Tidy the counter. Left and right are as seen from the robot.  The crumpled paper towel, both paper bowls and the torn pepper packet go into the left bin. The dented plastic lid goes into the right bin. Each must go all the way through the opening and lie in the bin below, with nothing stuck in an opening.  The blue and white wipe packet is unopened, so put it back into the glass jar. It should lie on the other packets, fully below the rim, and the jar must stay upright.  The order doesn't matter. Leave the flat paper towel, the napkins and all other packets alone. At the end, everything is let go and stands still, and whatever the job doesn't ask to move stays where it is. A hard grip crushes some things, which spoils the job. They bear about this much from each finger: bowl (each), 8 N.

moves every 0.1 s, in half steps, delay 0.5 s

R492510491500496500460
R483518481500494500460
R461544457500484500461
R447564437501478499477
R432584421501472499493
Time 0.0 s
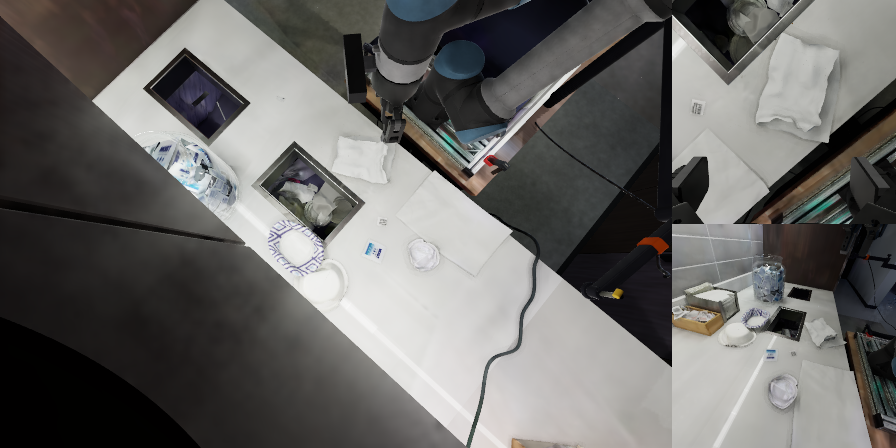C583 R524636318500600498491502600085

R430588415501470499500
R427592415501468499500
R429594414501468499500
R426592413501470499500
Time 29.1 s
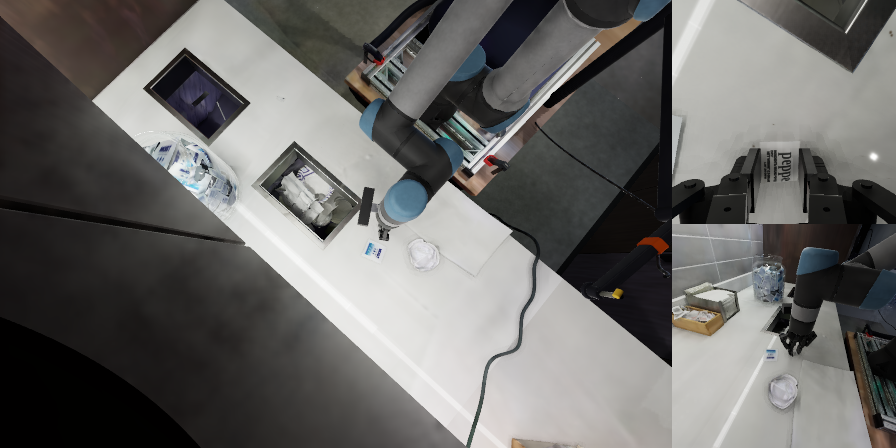C583 R535711278500600500518500598023

R367498540500524500490
R364500543500524500490
R374508539500522500490
R386516537500520500490
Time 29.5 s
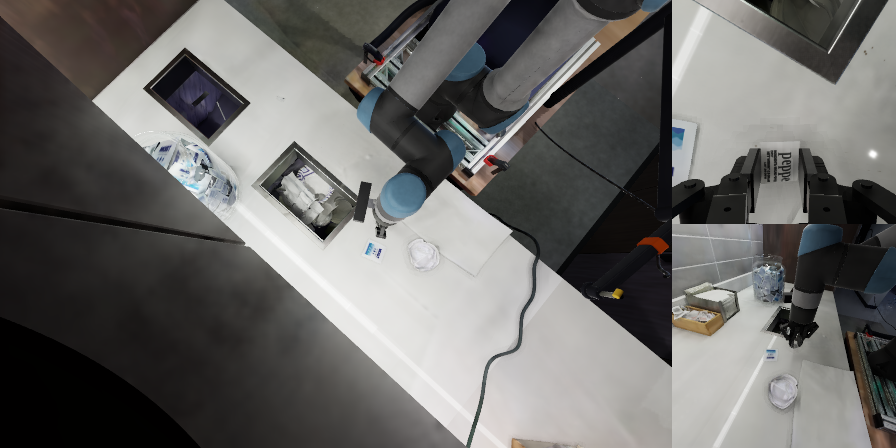C583 R532703279501600501520499598023

R425550524500514500490
R455578513500508500490
R487580503
R494560502
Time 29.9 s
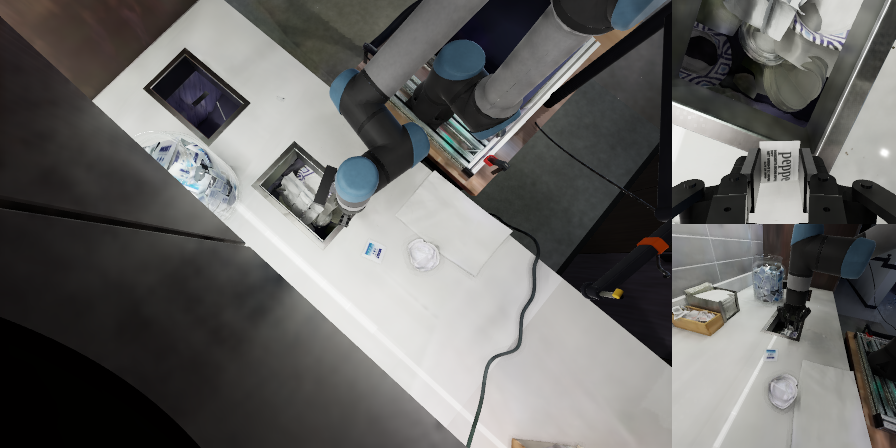C583 R507701286500600500535500594023

R500532503501500499519
R503516503501500499519
R503504503501500499519
R501504501500500500512
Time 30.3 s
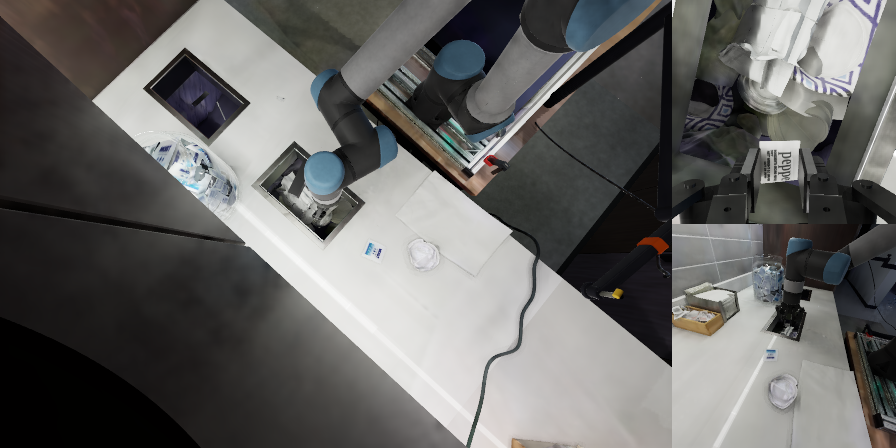C583 R494710290500600500542500591023

hold
hold
hold
hold
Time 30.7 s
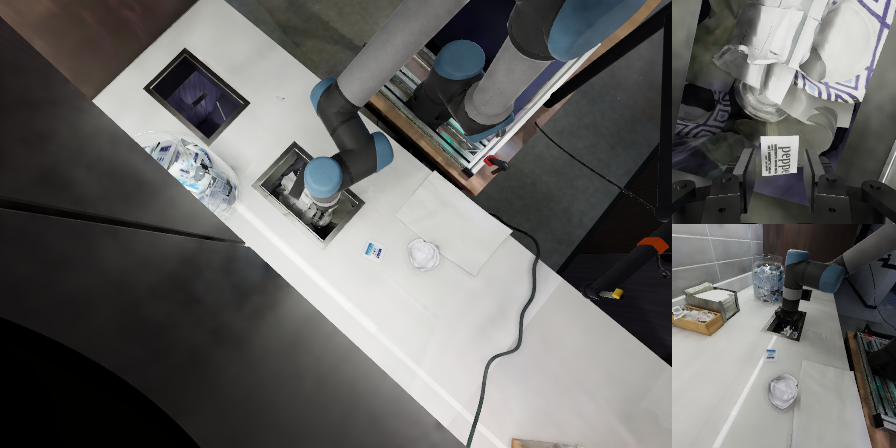C583 R494715290500600500542500591036

R501486501
R501472501
R501432499
R502404496
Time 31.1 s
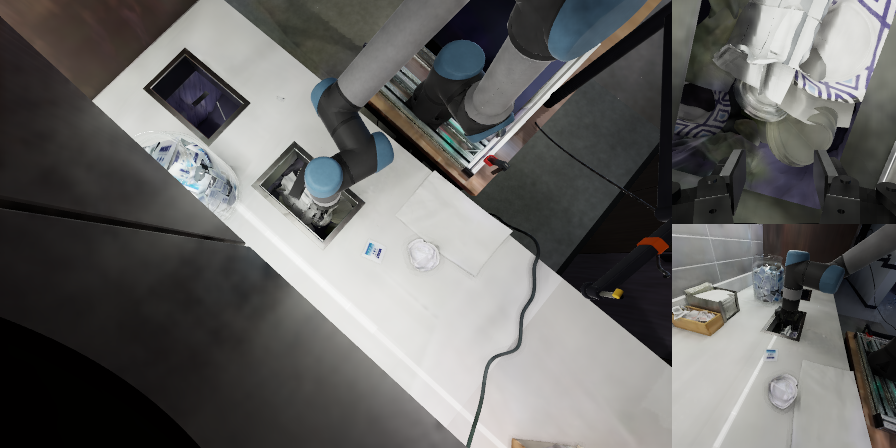C583 R494715290500600500542500591042

R521404473500500500528
R541428453500500500528
R571462423499500501527
R586480410499498501513
R598494399
